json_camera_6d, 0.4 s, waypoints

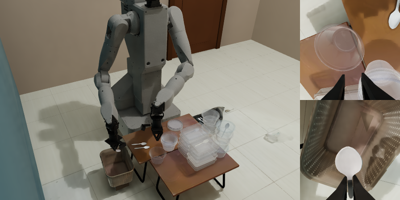R -243 338 1827, 2 84 55, -68 41 -61, 8. L 46 250 1730, 2 92 40, -10 -40 91, 23. Base. Camera 1338, 0 -83 -56
{"right": {"position": [-0.243, 0.338, 1.827], "rotation": [0.735, 0.358, -0.576, -0.678, 0.414, -0.608], "gripper": 0.008}, "left": {"position": [0.046, 0.250, 1.730], "rotation": [-0.995, 0.055, -0.080, -0.095, -0.395, 0.914], "gripper": 0.023}, "base": [0.000, 0.000, 0.000]}

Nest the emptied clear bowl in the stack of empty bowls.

{"right": {"position": [-0.248, 0.343, 1.839], "rotation": [0.695, 0.385, -0.607, -0.719, 0.393, -0.574], "gripper": 0.000}, "left": {"position": [0.046, 0.262, 1.734], "rotation": [-0.994, 0.066, -0.083, -0.102, -0.397, 0.912], "gripper": 0.024}, "base": [0.000, 0.000, 0.000]}
